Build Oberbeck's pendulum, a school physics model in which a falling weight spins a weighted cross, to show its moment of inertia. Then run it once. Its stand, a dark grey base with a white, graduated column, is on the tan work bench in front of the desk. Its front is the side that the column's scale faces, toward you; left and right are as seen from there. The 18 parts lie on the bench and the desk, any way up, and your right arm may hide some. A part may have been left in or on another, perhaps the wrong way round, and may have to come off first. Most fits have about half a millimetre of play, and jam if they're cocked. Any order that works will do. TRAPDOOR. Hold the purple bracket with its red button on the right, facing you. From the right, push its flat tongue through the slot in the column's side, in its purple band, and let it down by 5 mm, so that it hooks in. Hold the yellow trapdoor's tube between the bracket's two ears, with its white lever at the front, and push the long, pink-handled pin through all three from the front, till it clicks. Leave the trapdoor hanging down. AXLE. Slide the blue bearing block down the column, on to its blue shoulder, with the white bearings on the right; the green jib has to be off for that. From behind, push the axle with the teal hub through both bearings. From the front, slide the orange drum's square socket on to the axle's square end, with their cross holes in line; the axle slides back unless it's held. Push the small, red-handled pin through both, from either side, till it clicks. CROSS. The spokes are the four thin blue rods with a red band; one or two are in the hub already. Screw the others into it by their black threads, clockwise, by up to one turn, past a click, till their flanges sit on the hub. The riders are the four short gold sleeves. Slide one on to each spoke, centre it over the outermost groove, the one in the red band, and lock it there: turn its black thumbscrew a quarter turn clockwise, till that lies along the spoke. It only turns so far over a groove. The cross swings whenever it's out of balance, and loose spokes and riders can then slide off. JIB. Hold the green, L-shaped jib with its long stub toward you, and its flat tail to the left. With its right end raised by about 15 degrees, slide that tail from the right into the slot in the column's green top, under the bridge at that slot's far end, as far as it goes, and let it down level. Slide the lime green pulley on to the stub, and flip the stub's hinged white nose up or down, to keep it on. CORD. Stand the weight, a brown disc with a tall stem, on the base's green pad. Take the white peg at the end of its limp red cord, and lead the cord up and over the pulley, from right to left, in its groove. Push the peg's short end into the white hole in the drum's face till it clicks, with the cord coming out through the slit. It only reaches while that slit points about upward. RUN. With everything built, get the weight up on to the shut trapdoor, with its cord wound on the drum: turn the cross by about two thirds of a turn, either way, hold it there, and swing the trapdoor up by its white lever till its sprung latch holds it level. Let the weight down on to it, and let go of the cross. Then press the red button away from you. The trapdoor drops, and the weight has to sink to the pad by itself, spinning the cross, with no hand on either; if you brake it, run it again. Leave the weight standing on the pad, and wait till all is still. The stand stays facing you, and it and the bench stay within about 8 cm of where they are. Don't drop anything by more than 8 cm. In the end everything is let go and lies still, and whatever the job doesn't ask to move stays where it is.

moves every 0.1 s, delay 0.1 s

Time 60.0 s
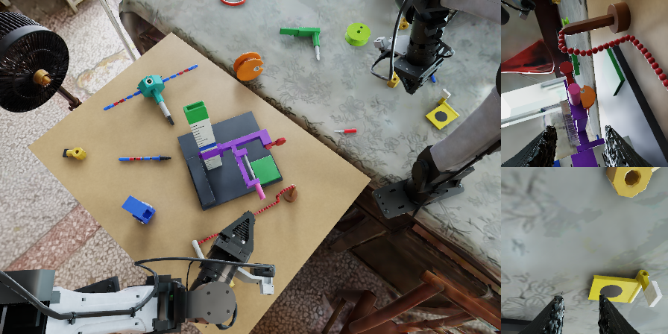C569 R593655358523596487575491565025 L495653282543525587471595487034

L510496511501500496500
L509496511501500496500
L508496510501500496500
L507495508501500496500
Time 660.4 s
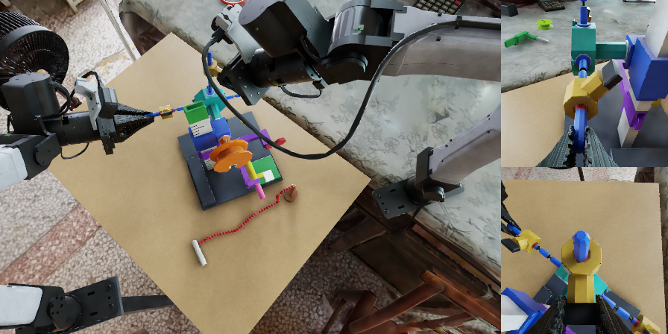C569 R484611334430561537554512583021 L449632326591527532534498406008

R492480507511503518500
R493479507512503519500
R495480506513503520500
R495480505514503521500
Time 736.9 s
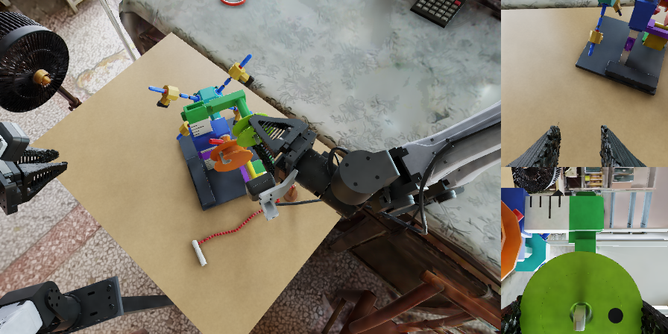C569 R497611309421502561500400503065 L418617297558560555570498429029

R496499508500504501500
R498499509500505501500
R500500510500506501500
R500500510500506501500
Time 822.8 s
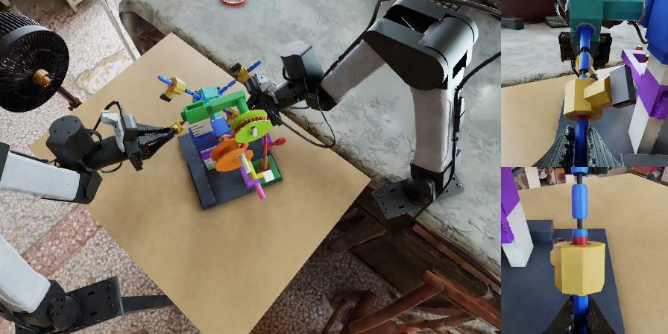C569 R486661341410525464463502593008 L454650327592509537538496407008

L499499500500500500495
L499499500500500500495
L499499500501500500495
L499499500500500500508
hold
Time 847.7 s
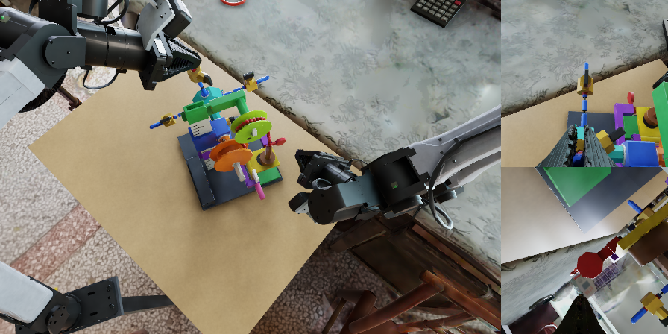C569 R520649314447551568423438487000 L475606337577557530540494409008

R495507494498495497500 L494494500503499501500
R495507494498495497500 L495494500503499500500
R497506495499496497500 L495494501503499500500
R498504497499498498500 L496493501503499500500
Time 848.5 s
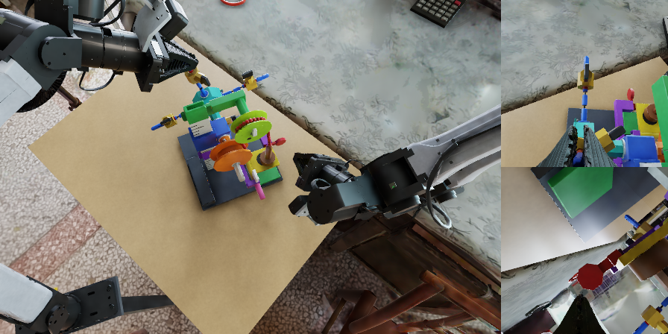C569 R519651313446554565422440485000 L474606337576557530540493409007

L497493501
L497493501503499500500
L497493501
L497496501501499500500
L497498502500499500500
L497498502500499500519
L498497502500499499519
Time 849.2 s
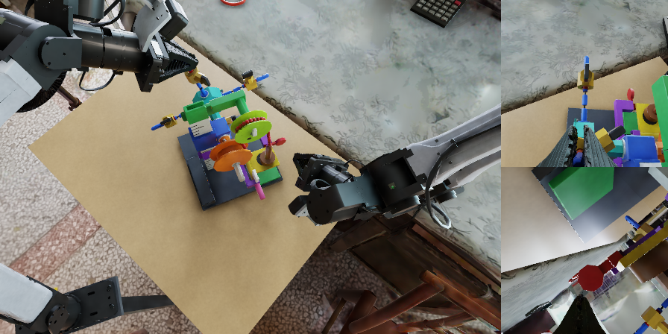C569 R519651313446554565422440485000 L473608336575559529541492409015

L500493503502499498511
L504492502503500498500
L504491501503501498500
L504492501503501498500
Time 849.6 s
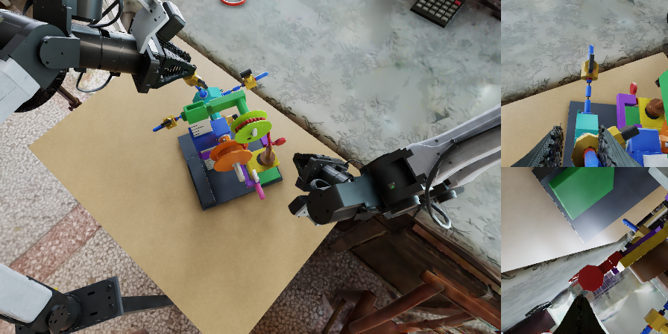C569 R519651313446554565421440485000 L472608337575560530543492410026

L504492501503501498500
L504492501503500498500
L504492501503500498500
L504492502503500498500
L502492502
L502492502
L501493502
L501493502
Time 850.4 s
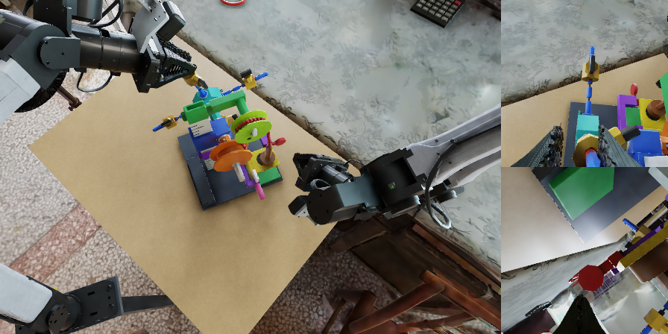C569 R519651313446554565421440485000 L472608337575559531543492410026

L501493501
L501493500
L501494500
L500495500
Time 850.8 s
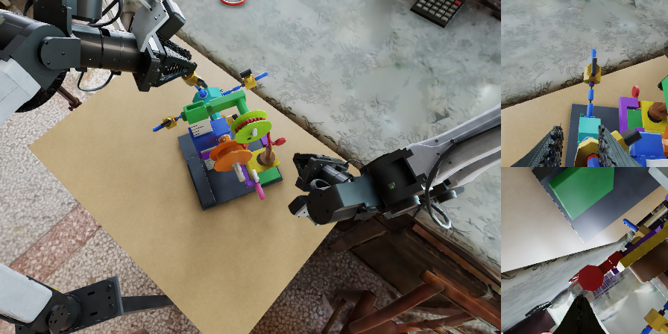C569 R519651313446554565421440485000 L473608338575558531543493410026

L500495499
L500495499
L500496499
L500495499
L500496499
L500496499
L500496499
L500496499
L500496499
L500496499
L500497499
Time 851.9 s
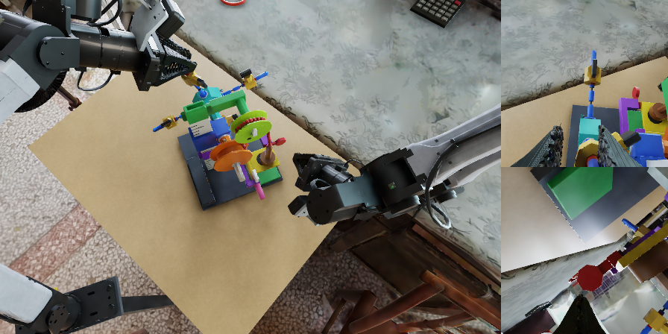C569 R519651313446554565422440485000 L472607338575558532543493410026

hold
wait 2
L499494495499502500500
L497488490498504499500
L493484487498504499500
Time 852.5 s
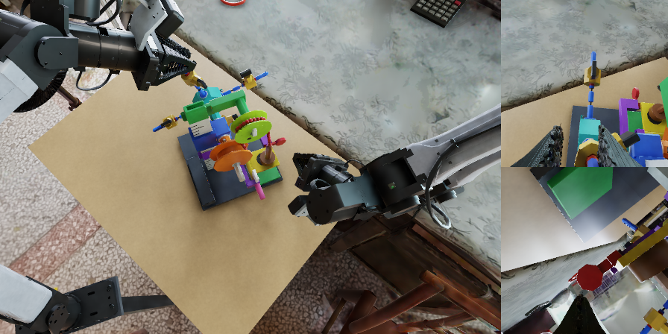C569 R519651313446554565422440485000 L472605338575557532543494410026

L490485485497504499500
L487487483496504500500
L484488484496504500500
L478487482495504500500
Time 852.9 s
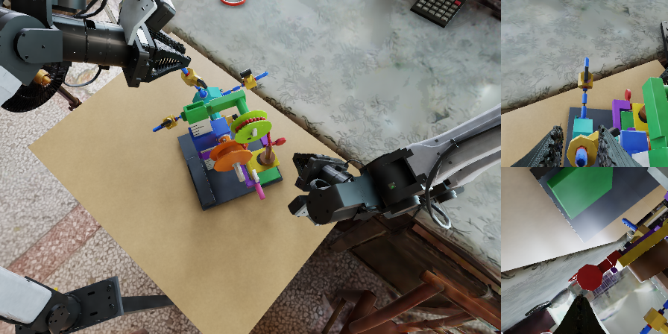C569 R519651313446554565422440485000 L470600335576557531542494409026

L474486478494504501500
L466486476495503501500
L462486474496501501500
L464490474495501501500
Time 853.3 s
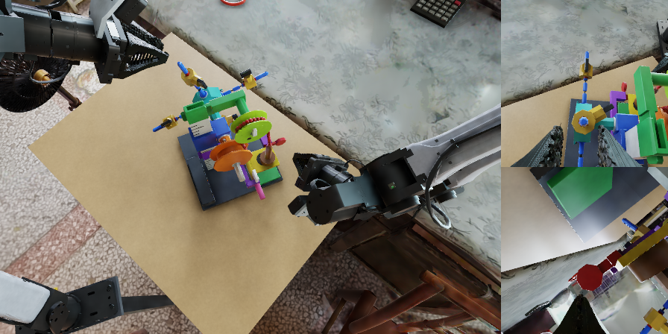C569 R519651313446554565422440485000 L461593331576557532543494410026

L464494473496500500500
L464500473495499500500
L465504474495498500500
L465510471495497500500
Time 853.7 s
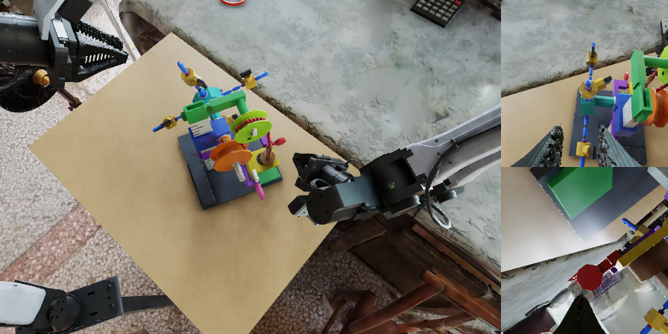C569 R519651313446554565422440485000 L448587326573556538548497412026

L466515469494497500500
L469517470494497500500
L469518471496496500500
L470521471497495500500
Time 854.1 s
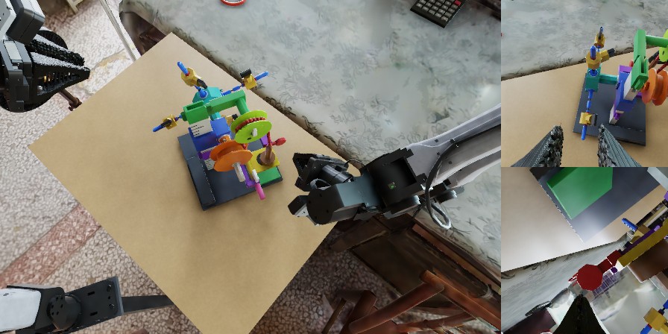C569 R519651313446554565422440485000 L437588318570556545555498416026

L474521474497496500500
L477523475498496500500
L478528474497496500500
L479532474496495500500
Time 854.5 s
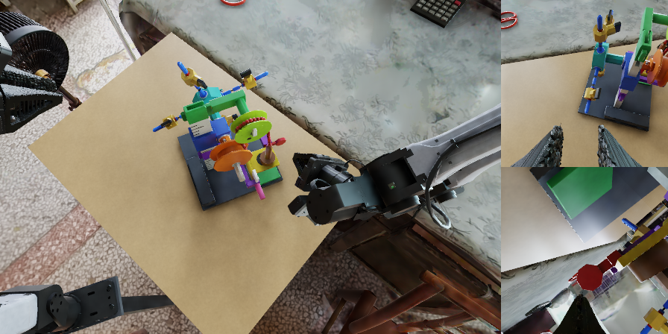C569 R519651313446554565422440485000 L427593309564557551562500422026

L481534476497495500500
L484537478497496499500
L486538481497496499500
L491528489
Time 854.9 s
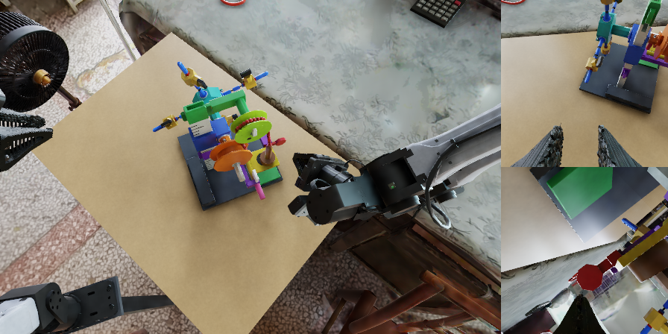C569 R519651313446554565422440485000 L420603301558559556570500428026

L496525494499500499500
L498524497
L499527496498501498500
L499523497498501498500
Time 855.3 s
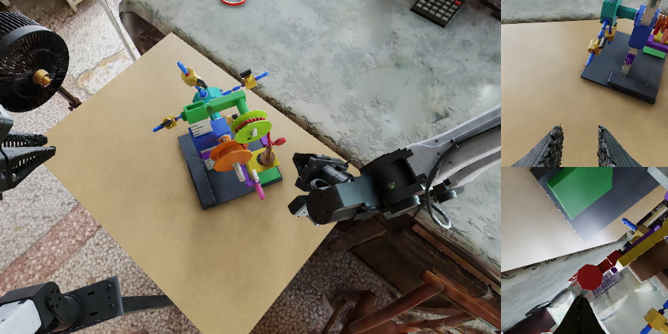C569 R519651313446554565422440485000 L419609298556560557571500430026

L499519498
L500517498
L500517498498501498500
L501516497498501498500
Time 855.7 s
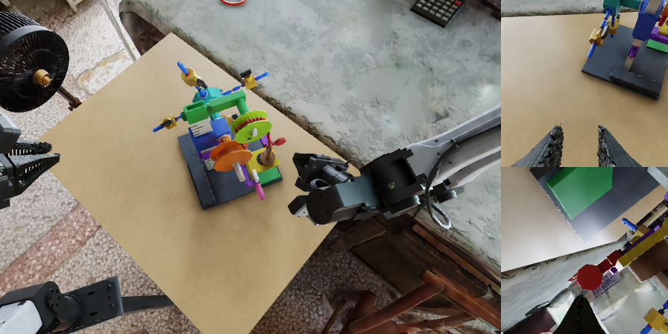C569 R519651313446554565422440485000 L418613298555560558572501430026

L500516497497501498500
L500516498497501498500
L500515499497501498500
L500512499497501498500
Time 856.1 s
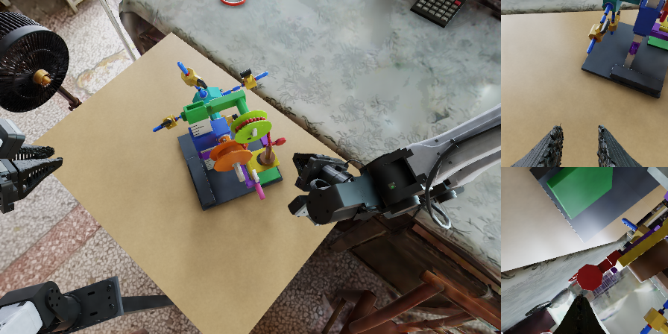C569 R519651313446554565422440485000 L418615297555560558572501431026

L500510499497501498500
L500509499497501498500
L500509499497501498500
L500509499497501498500
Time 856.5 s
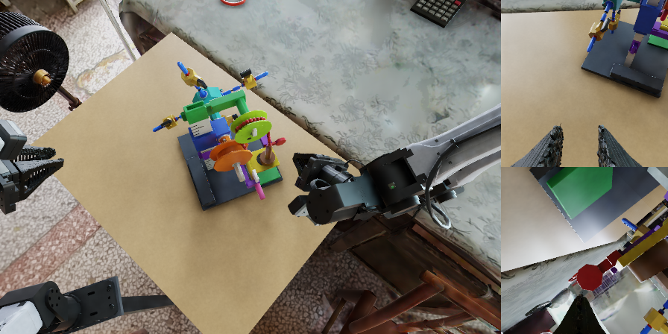C569 R519651313446554565422440485000 L418615297555560558572501431026

L501508499497502498500
L502506499498502498500
L502504500498502498500
L502504499
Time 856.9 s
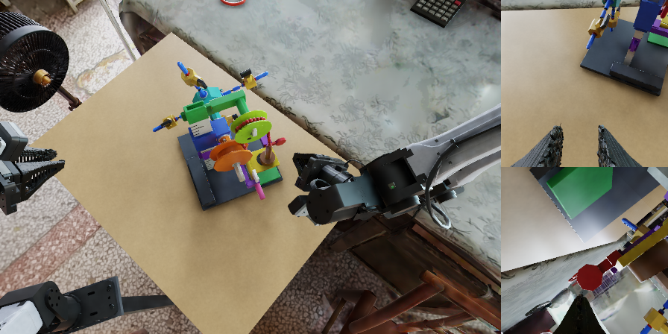C569 R519651313446554565422440485000 L418617297556560557572499430026

hold
hold
hold
hold
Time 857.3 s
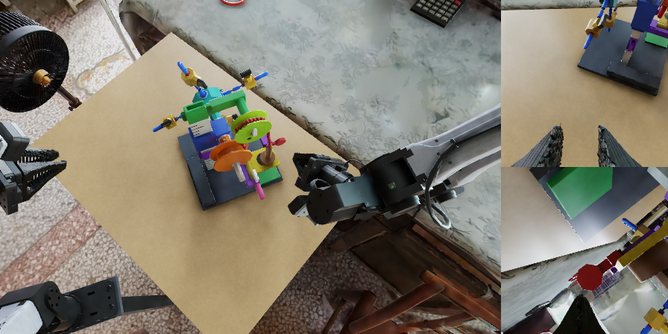C569 R519651313447554565422440485000 L418617297557560556571499430026

R494502503500499500500
R488505505500498500500
R486508508
R485509508500496500500
R486511508499496500500
R489514508499495499500
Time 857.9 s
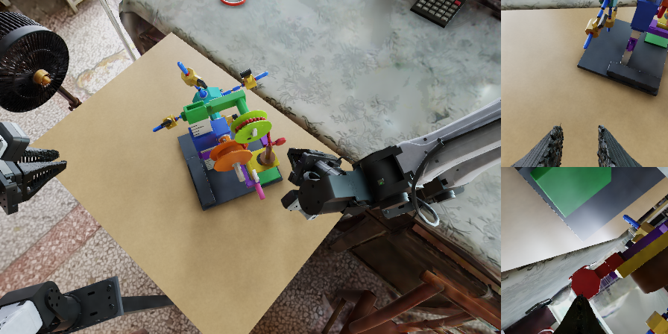C569 R515652317447552567422439486000 L418617297557560556571498430026

R494514507499495497500
R497513505499495497500
R498510503499496497500
R499509503499496498500
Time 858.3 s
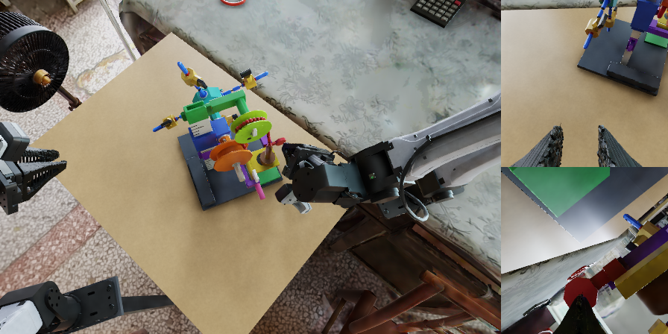C569 R513653320448552568422439486000 L418617297557560556571498430026

R500508504499497498500
R500506505500498499500
R500504505501498499500
R500502507501500500500
